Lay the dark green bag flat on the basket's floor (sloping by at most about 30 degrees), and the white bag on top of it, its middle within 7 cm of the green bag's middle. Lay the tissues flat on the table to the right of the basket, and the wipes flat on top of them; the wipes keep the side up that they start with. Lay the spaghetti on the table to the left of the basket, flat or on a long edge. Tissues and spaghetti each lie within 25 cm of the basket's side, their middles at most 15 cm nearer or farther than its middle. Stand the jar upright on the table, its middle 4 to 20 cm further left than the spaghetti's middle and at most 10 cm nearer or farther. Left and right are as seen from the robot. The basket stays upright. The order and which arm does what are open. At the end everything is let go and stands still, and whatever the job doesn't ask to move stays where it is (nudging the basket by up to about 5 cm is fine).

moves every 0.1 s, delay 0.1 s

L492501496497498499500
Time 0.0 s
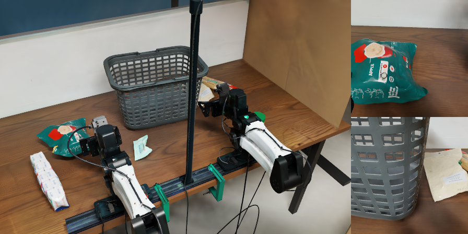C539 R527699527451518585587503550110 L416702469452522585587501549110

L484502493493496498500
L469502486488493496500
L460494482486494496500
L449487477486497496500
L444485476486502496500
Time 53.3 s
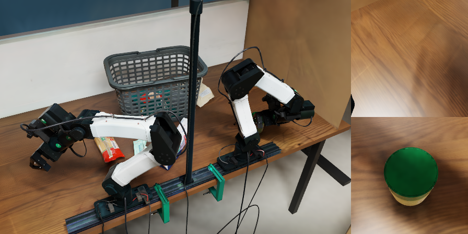C539 R587716513479567571596500528109 L378692430425564517522500598109

R500498503502500502500
hold
hold
hold
hold
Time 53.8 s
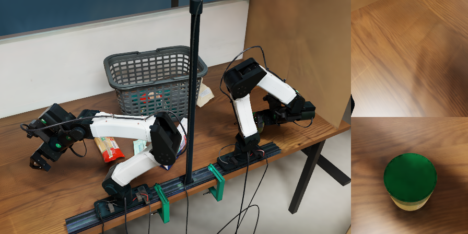C539 R587715514478564573596501528109 L378692430425564517522500598109

hold
R500507504500501500500
R500512508500502500500
R496519512499503502500
R488525513499503506500
R486525512498503507500
R485524511498503508500
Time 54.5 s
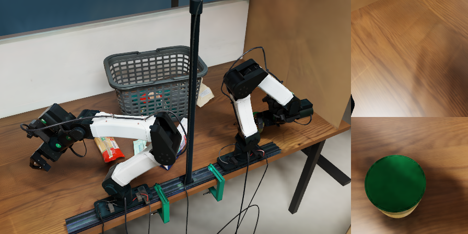C539 R589719519483564575596494527109 L378692430425564517522500598109

R486522510497503508500
R486522509497503507500
R487522509497503507500
R487524507496503506500
R488524506495503506500
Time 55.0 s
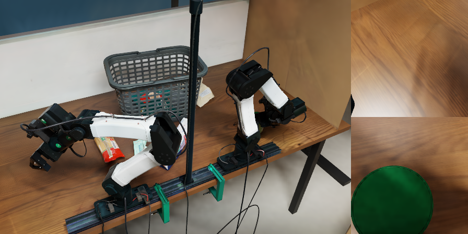C539 R587725525482562576596495527109 L378692430425564517522500598109

R488524506495503506500
R489523504495503505500
R489522502495503505500
R491517499495502504500
R492513496495502504500
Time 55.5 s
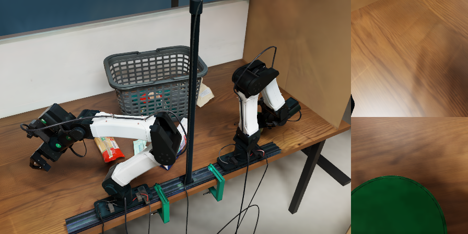C539 R585731530481562576597498526109 L378692430425564517522500598109

R494510495496502502500
R494508496497501501500
R494509495497501501500
R494508495497501501500
R496507496497501501500
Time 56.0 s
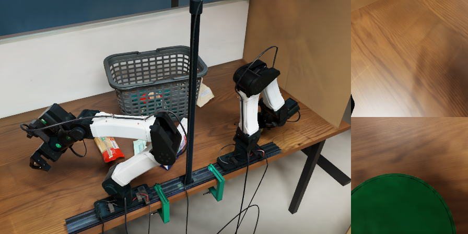C539 R584732529480563575597501525109 L378692430425564517522500598109

R498504498
R499502499
hold
hold
hold
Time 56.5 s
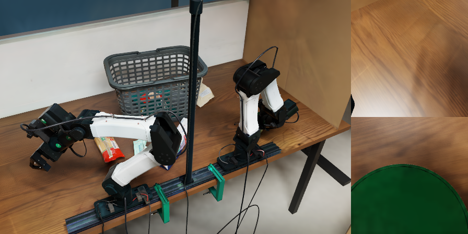C539 R584734528481565574597502524109 L378692430425564517522500598109

hold
R500499501500499499460
R500499500500499499460
R501499500500500499460
R501499500501500499460
R501499500501500500460
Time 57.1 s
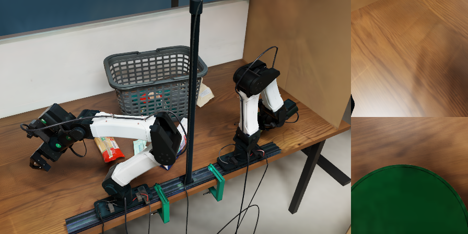C539 R584734529480565574597502524067 L378692430425564517522500598109

R500499500500500500460
R501499500500500500460
R501489500
R501478500
R503466503
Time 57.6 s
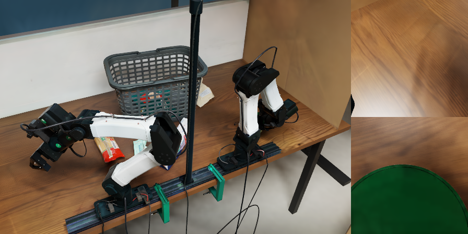C539 R582733527479566572597505524067 L378692430425564517522500598109

R509456508504499495490
R495451512505496495490
R479451513505492496490
R455453512504487498490
R441455510504485499490
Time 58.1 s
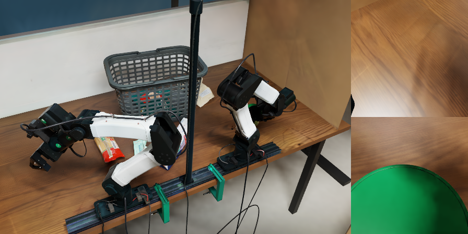C539 R575720527475567570595503531067 L378692430425564517522500598109

R432460501503483500490
R429464494502483501490
R429470484501482502490
R430474477501481502490
R434478471500480502490
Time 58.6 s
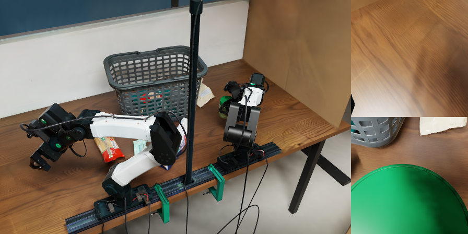C539 R542708523453565560578499563067 L378692430425564517522500598109

R437482468499479502490
R439485470499480502490
R440485475499481501490
R438486479500484501490
R436489480499486500490
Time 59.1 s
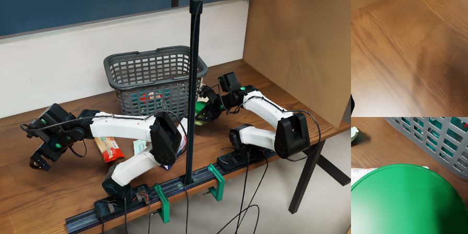C539 R511705506431564532542500591067 L378692430425564517522500598109

R433489481499490501490
R430488482500493501490
R428489482500495502490
R427489482501497502490
R427493482501499502490
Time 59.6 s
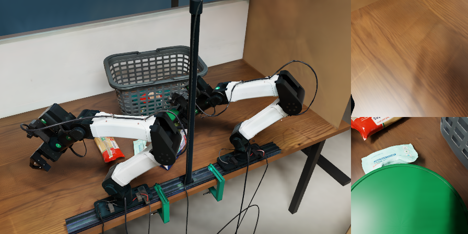C539 R482707492427567511517502599067 L378692430425564517522500598109

R424492483502499504490
R420495483502500504490
R417498482501500504490
R414498482501499504490
R412497483501499504490
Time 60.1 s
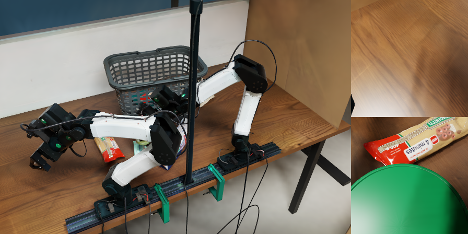C539 R452712480427568504508502600067 L378692430425564517522500598109

R409494488501498505490
R407493491501496506490
R409493498501493505490
R412495502501490504490
R420498505501488504490
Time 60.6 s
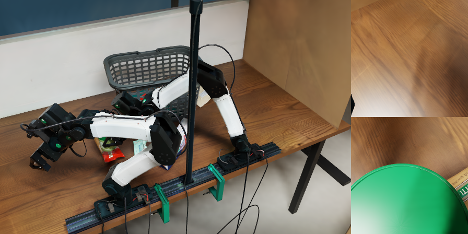C539 R416715475427568500501502600067 L378692430425564517522500598109

R428501508501488505490
R444507513501490504490
R455512515501491504490
R469516512500493504490
R478518509500494504490
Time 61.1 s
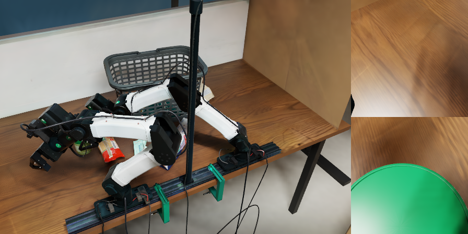C539 R392723478427568490488502599067 L378692430425564517522500598109

R487517505500496503490
R489514504500497504490
R490511504501498505490
R492513505501499504490
R496514505
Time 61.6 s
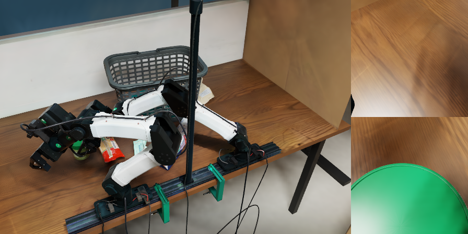C539 R389729478426566487484502599067 L378692430425564517522500598109

R500515504
R500512504
R499508504
R498506505
R498506505
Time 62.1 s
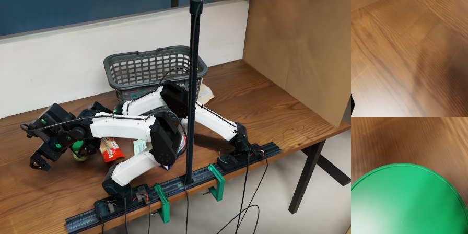C539 R389732478426566487484501599067 L378692430425564517522500598109

R499506504
R499503504
R498499503
hold
hold
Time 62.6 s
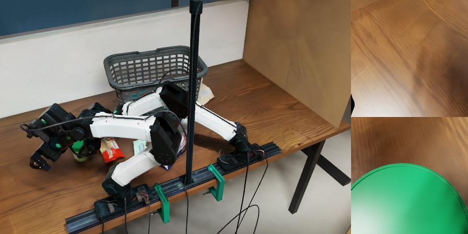C539 R389733479426566487484501599067 L378692430425564517522500598109

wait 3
R499499500500500500526
R500499500500500500526
R500499500500500500521
hold
hold
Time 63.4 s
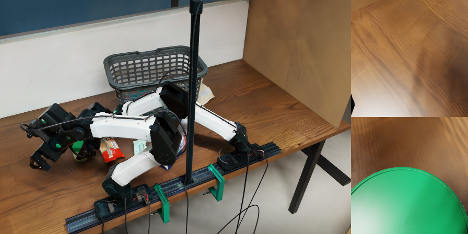C539 R388733479425565487484501599092 L378692430425564517522500598109

hold
R506493501
R511486501
R516479502
R519467502
R517452502500500504500
R516446501500500505500
R522452499500500504500
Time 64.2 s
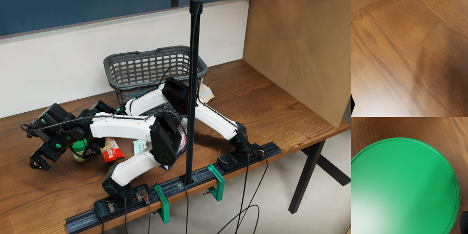C539 R394729481427567487485502599092 L378692430425564517522500598109

R529462497
R546470496501501500500
R559472495501502500500
R573472497502504500500
R579472500502506500500
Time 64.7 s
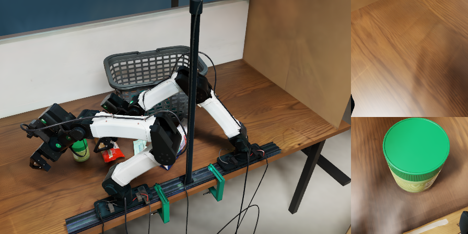C539 R410723479428569487485503599092 L378692430425564517522500598109

R583476507502508498500
R584480514501509497500
R585483520499511496500
R587486523498512495500
R586489524496513495500
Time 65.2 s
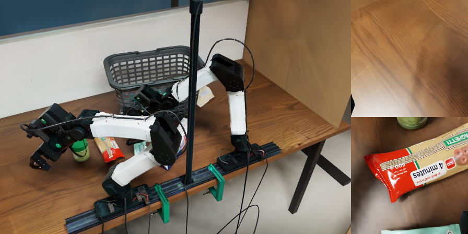C539 R444715483431572494493503600092 L378692430425564517522500598109

R585490524495514496500
R584493522494515499500
R583494519493516501500
R579497516492516504500
R575498515492516506500
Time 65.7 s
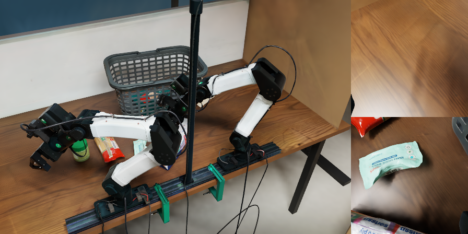C539 R483710498434575507520509597092 L378692430425564517522500598109

R571501513492517508500
R567502511493516510500
R561503512494517511500
R555503512496518512500
R547502516496517512500
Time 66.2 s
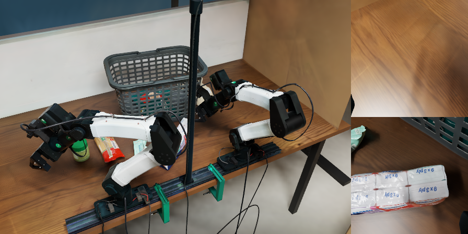C539 R512709509432569524550520584092 L378692430425564517522500598109

R542502519495517511500
R539502531491515510500
R540500542488515509500
R536496558488512506500
R531495566488509503500
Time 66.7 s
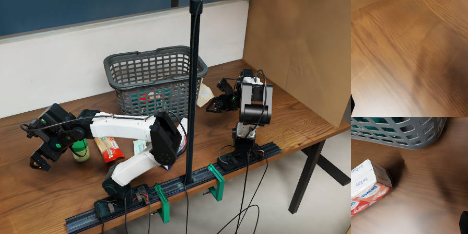C539 R533711525436568536572538558092 L378692430425564517522500598109

R524497572489506500500
R521499576489506499500
R517503578489507499500
R512506577488508501500
R507507576489508504500
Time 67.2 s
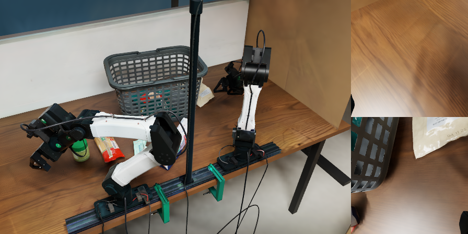C539 R544711560438572530576547544092 L378692430425564517522500598109

R502506576491508507500
R498506574493508511500
R495505572494508515500
R492503562495507517500
R490501553495506517500
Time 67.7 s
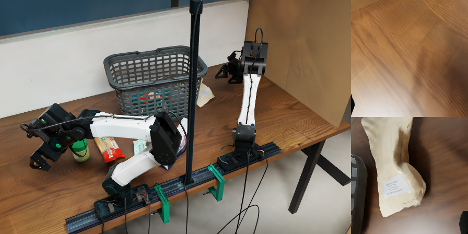C539 R549715595435569532576556532092 L378692430425564517522500598109

R489498537496504515500
R489497527497503513500
R489496512497502510500
R489497503497501507500
R490497498497500505500
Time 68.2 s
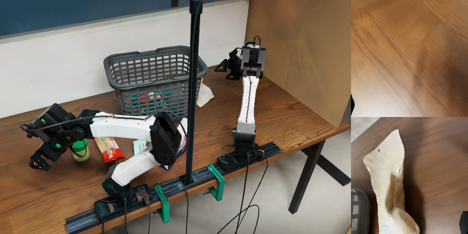C539 R549716609428560535569567526092 L378692430425564517522500598109

R491498499498499503500
R491498499499499503500
R492499498498499503500
R492501497498499502500
R493501498
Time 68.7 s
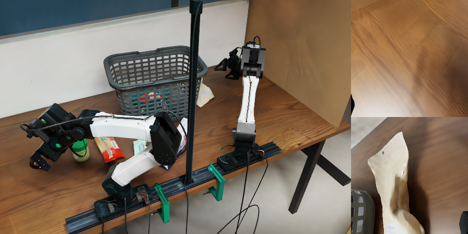C539 R548715610427559535568568526092 L378692430425564517522500598109

R495502498
R498502498
R500502498
R501502499
R501502499
R501502499
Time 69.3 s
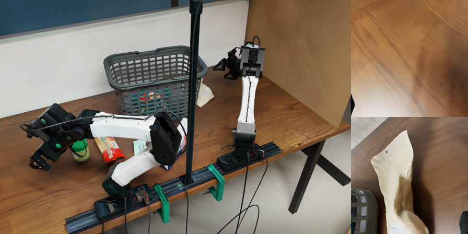C539 R547715609426558534567569526092 L378692430425564517522500598109

R501502499
hold
hold
hold
hold
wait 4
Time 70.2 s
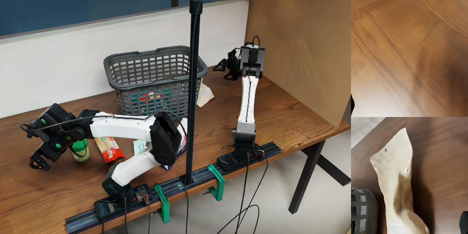C539 R546716609426559534567570526092 L378692430425564517522500598109

hold
R494506505499501505471
R488513510497502510471
R476526515492504519485
R464537517488504526500
R458536513485502528500
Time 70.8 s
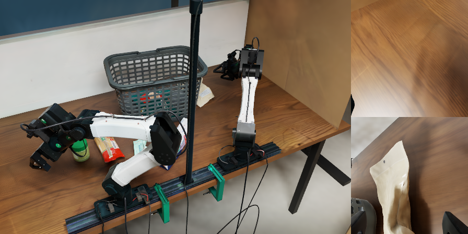C539 R544721615423551538562574526063 L378692430425564517522500598109

R457531508482501527500
R464518506485500521500
R470508505488500515500
R473501505492500510500
R474497507495500506500
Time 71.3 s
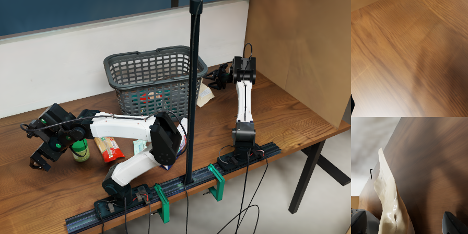C539 R530733620412534534540591514063 L378692430425564517522500598109

R473498507496500503500
R473502507496500502500
R476502509
R479501511
R488497512
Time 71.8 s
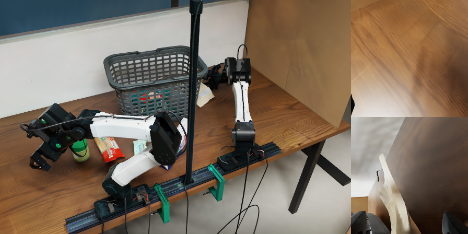C539 R519735621410532531536593509063 L378692430425564517522500598109

R494495510
R498496509502501498500
R499496508503501498500
R499496507503501498500
R499496506503501498500
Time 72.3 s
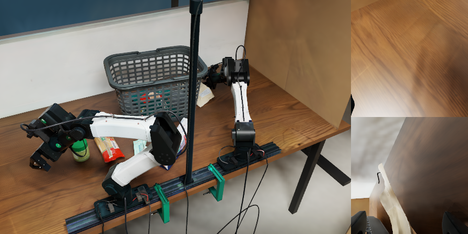C539 R518734622411532531536593508063 L378692430425564517522500598109

R499496506503500499500
R498497504
R498498502
hold
hold
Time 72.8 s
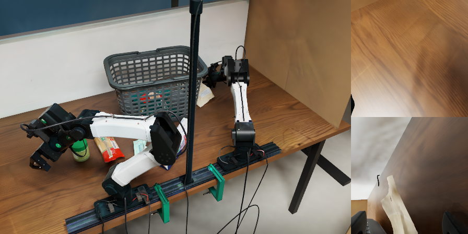C539 R518733624411532532537592510063 L378692430425564517522500598109

hold
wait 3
R500500500500500500460
R500501500500500500460
R500501499500500500460
R500499499500500500474
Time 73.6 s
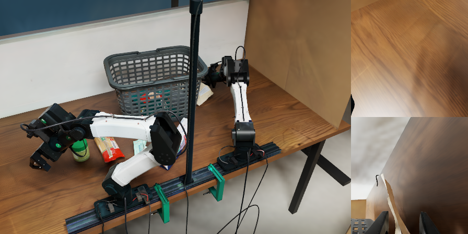C539 R518734624411533533538592511025 L378692430425564517522500598109

R500498499499500501478
R500498499499500501479
R500498499499500501480
R500498499499500501480
R500497499
R500495499
R500493499
R500490499
R503481499
R506473499
R508464501
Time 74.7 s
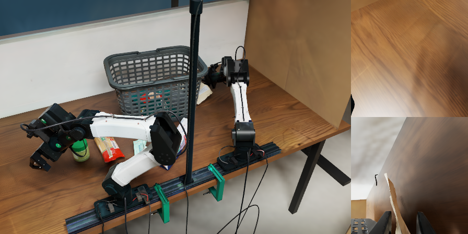C539 R518735623411534531538592507021 L378692430425564517522500598109

R509455505506500500490
R518442512511501499490
R528429518515502499490
R541411520517504500490
R549399518517505501490
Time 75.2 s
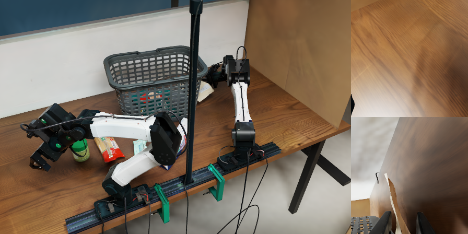C539 R523730623412536532539592502021 L378692430425564517522500598109

R550389509515505504490
R548384501513504506490
R543383491510503507490
R539383485509503507490
R534384479508504506490
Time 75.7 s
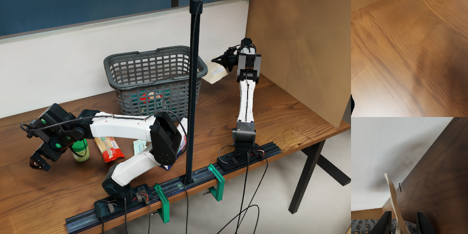C539 R541704625414531540535594502021 L378692430425564517522500598109

R531384473507505506490
R522388468506507502490
R515393464506509499490
R504406463506511494490
R497423463504512491490
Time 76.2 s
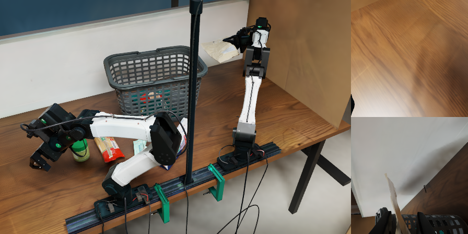C539 R551670616417527549532595501021 L378692430425564517522500598109

R495447470501512491490
R497466478500511492490
R498483487499508495490
R499491492499505497490
R500491494500503498490
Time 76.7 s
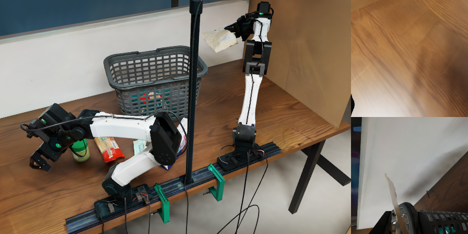C539 R550655608426533558540592498021 L378692430425564517522500598109

R500487493502502498490
R498485493502502498490
R498485493502501499490
R498485493
R498487493
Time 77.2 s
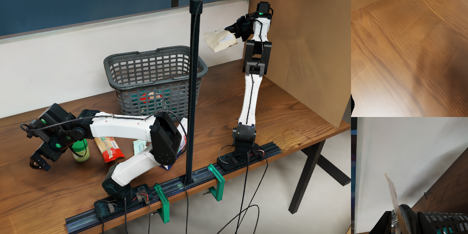C539 R551655608427534559541591497021 L378692430425564517522500598109

R498492496
R499497498
hold
R500503501
R500503501
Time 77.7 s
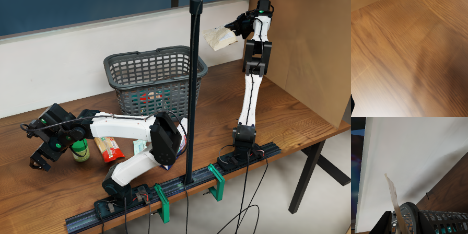C539 R550651606427534560541591499021 L378692430425564517522500598109

R500503501
R500503501
R500503501
R500503501
R500503501
R500502501
R500502501
hold
R490501497498500499490
R479501492497500497490
R463499485495500495490
R453491477495500493490
R448484472495501491490
R448484471496501491490
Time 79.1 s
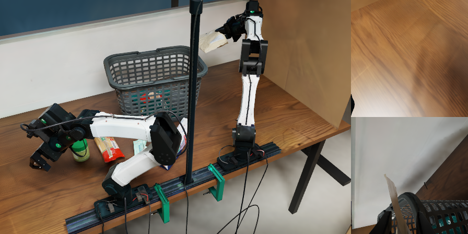C539 R536655601427542554545589492021 L378692430425564517522500598109

R451490474495502490490
R454498476493503490490
R456503478492504489490
R456502479493504489490
R457500479495504489490
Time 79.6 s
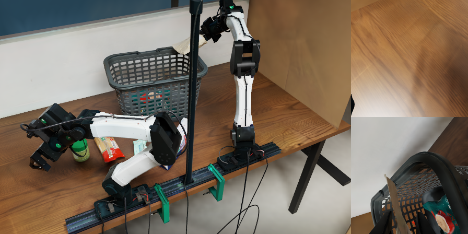C539 R511656588430557543556581483021 L378692430425564517522500598109

R457500481496504490490
R459510485495506490490
R460517489495507490490
R464530494495509491490
R467541499495510491490
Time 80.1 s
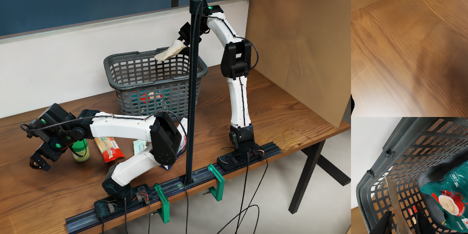C539 R489660576437569536565572477021 L378692430425564517522500598109

R473555503495510491490
R477557504497509491490
R484558506500506492490
R490556507504504493490
R498551508506502494490
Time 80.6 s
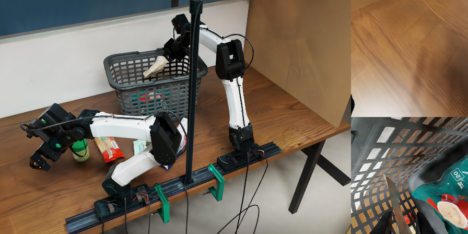C539 R475681574443574536569566471021 L378692430425564517522500598109

R503544507507500495490
R505528506506500496490
R505517504506499497490
R504510505506500498490
R503510504505500498490
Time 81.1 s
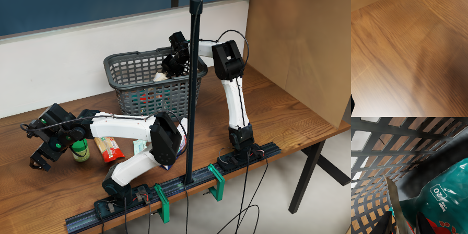C539 R474699575446576537572564473021 L378692430425564517522500598109

R503503504504500498490
R504500503504500498490
R504499503504500498490
R504499503503500498490
R504499503503500498490
